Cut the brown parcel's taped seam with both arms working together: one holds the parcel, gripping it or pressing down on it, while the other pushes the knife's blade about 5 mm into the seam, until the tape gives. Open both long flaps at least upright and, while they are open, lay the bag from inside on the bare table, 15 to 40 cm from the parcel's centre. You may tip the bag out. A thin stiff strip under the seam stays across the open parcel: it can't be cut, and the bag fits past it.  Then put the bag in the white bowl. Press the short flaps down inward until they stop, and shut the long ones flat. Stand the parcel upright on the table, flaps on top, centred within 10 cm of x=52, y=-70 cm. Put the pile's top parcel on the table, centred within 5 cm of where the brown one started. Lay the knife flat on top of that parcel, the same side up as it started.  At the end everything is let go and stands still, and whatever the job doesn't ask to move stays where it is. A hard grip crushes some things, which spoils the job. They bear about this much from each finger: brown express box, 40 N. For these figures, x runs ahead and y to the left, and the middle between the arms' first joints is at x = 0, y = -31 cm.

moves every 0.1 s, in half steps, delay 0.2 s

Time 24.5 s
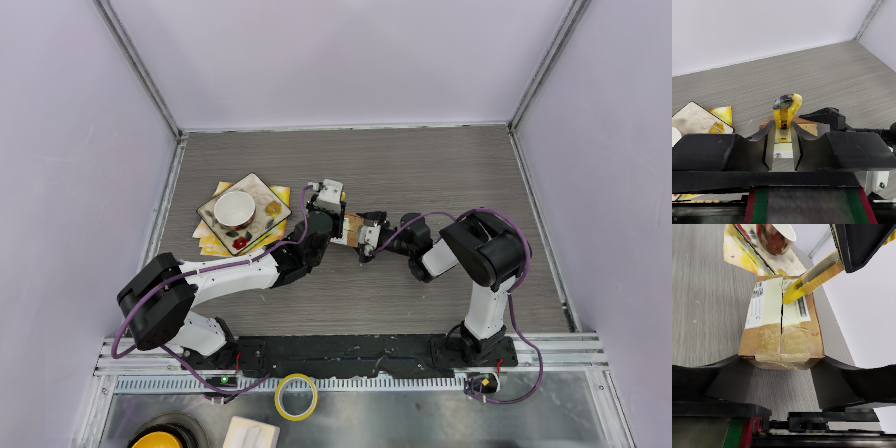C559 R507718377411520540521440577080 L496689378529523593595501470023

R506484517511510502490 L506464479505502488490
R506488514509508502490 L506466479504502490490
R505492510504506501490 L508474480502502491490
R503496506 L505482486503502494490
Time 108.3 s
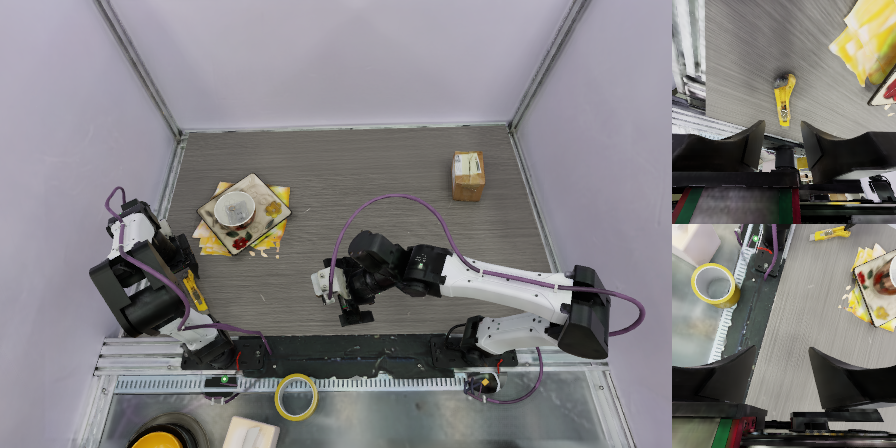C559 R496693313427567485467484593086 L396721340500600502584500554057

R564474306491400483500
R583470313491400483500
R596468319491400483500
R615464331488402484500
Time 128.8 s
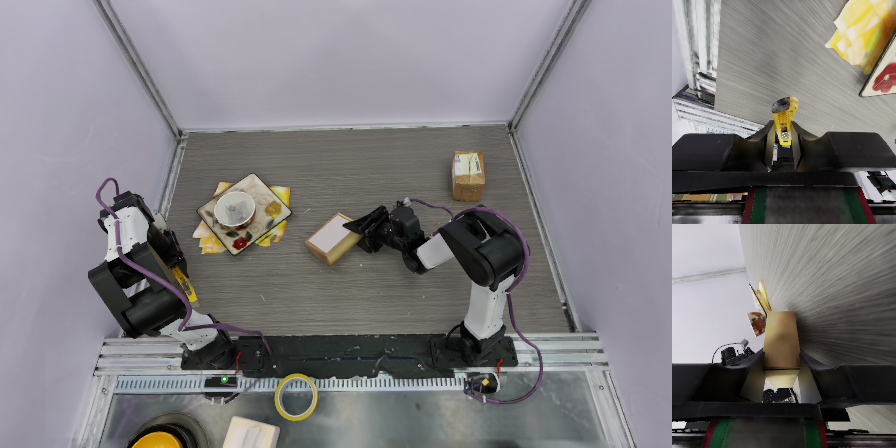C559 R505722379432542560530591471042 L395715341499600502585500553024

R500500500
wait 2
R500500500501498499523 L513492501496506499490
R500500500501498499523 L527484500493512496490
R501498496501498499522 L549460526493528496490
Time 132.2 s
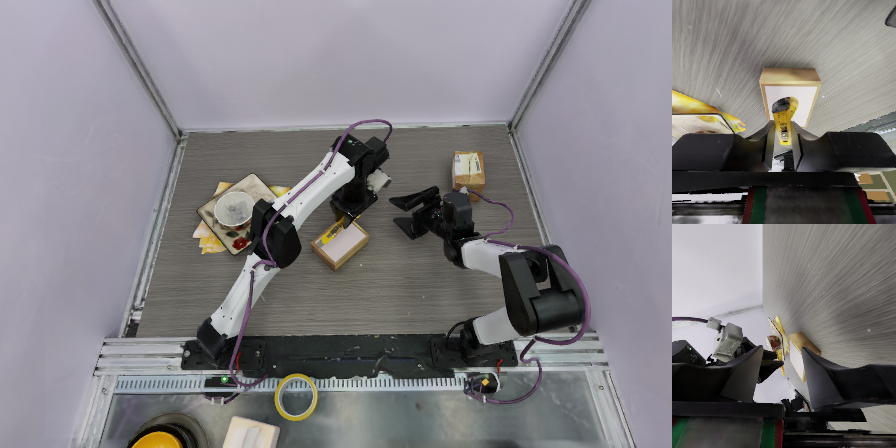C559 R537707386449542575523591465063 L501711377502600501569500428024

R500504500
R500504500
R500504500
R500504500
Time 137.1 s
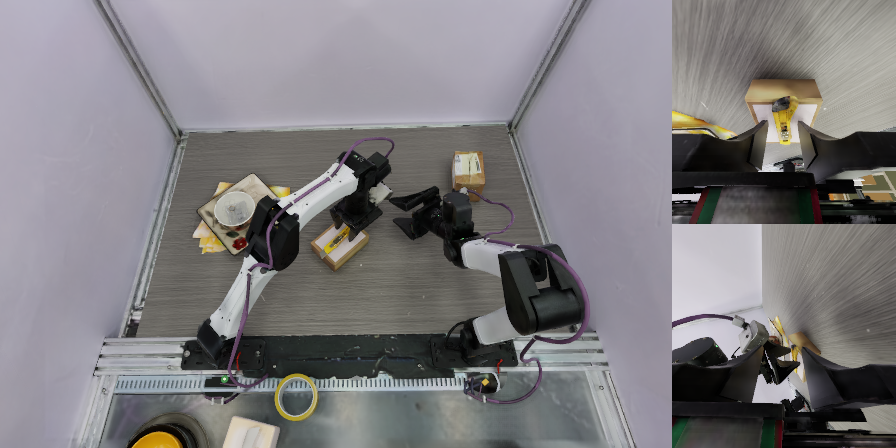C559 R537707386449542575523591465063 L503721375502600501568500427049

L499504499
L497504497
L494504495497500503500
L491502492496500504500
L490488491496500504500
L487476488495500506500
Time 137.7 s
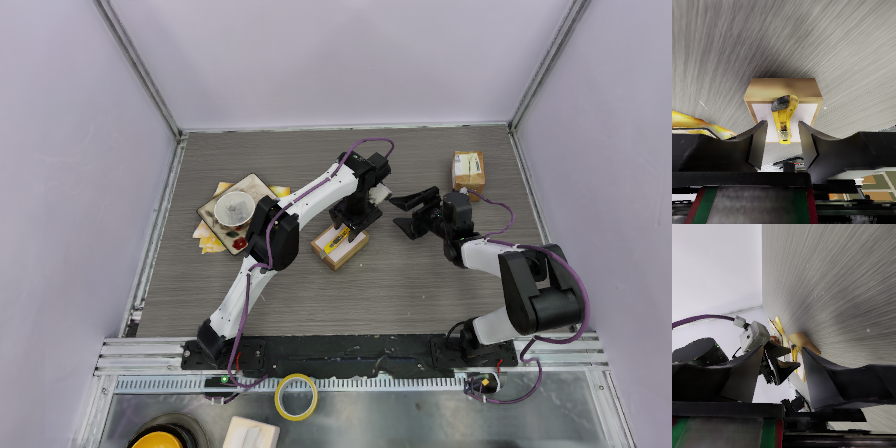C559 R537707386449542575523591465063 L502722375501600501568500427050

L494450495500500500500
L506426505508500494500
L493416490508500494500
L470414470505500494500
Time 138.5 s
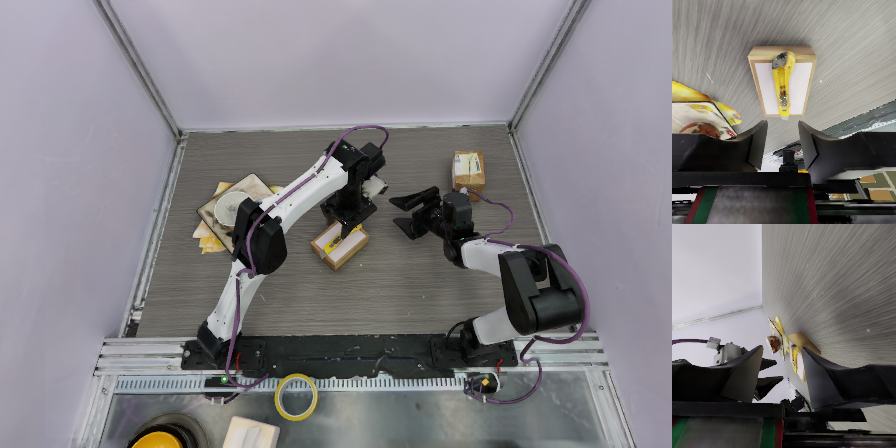C559 R537707386449542575523591465063 L497706370502600502568500427050

L500518500496500504500
L501516501
L501516501
L501516501
L503516503
L503516503
L503514503
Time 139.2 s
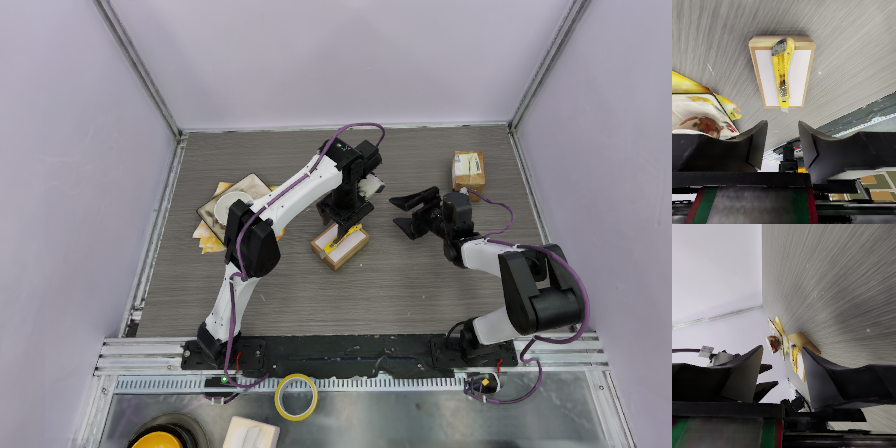C559 R537707386449542575523591465063 L496703368503600502568500427050

L502506504
L502498504
L502494504
L503494503
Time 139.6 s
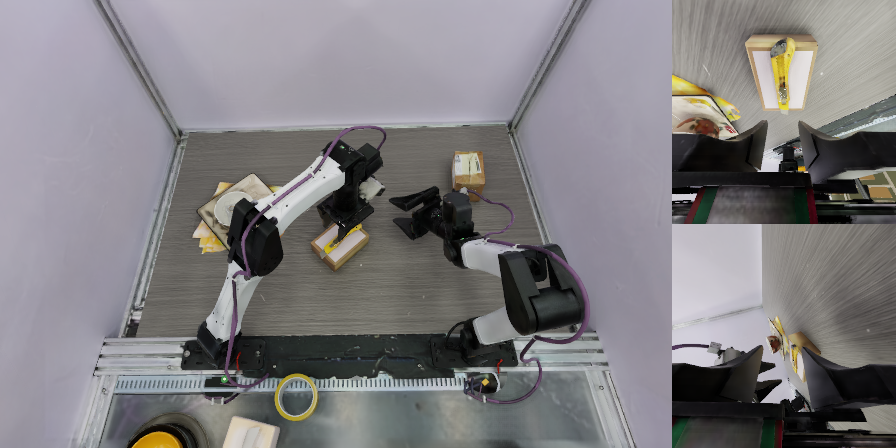C559 R537707386449542575523591465063 L496706368501600500568500427050

L501496501
hold
hold
hold
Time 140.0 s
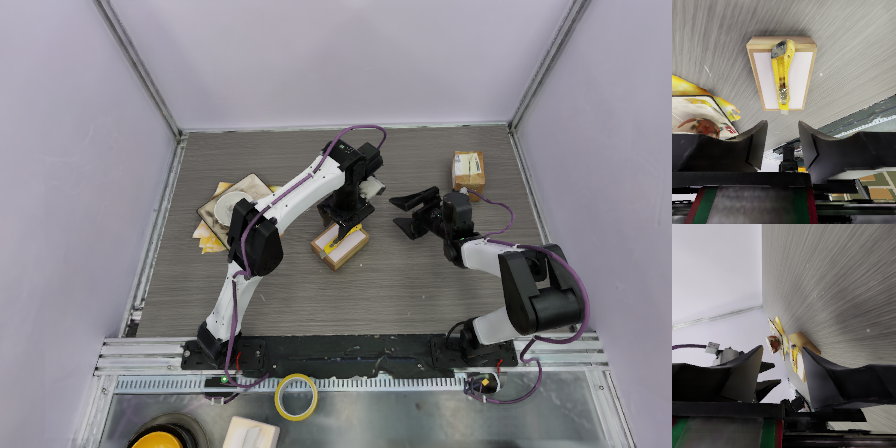C559 R537707386449542575523591465063 L496705368501600501568500427050

hold
hold
hold
hold
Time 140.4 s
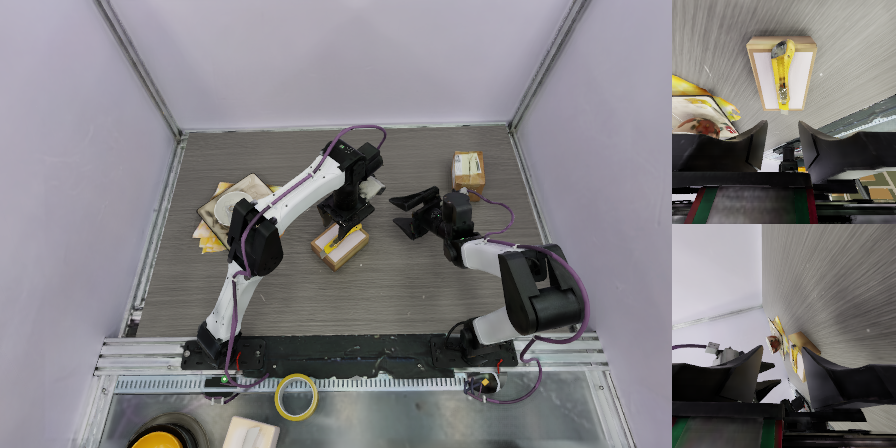C559 R537707386449542575523591465063 L496705368501600501568500427050

hold
hold
hold
hold
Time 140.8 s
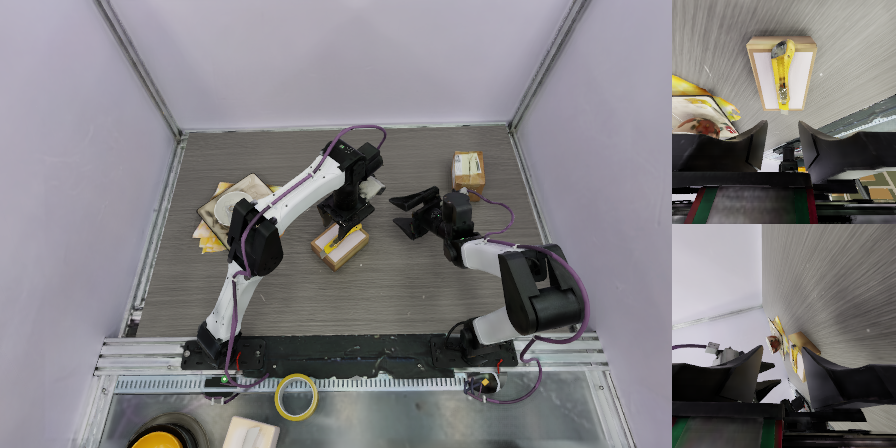C559 R537707386449542575523591465063 L496705368501600501568500427050

hold
hold
hold
hold
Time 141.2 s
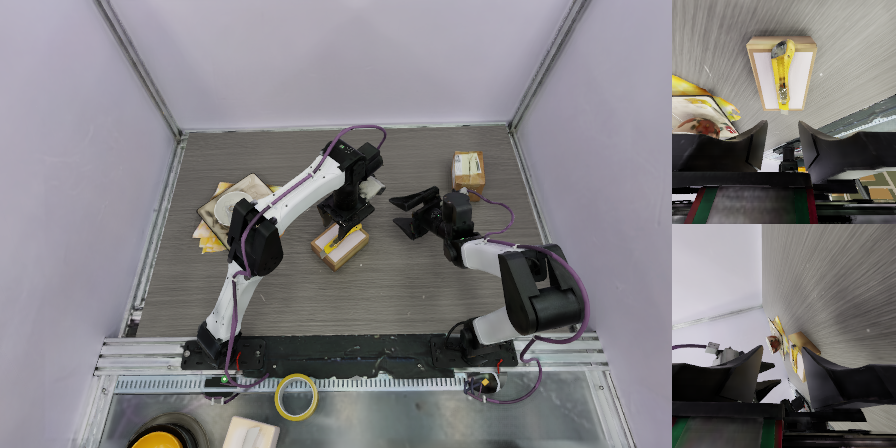C559 R537707386449542575523591465063 L496705368501600501568500427050

done
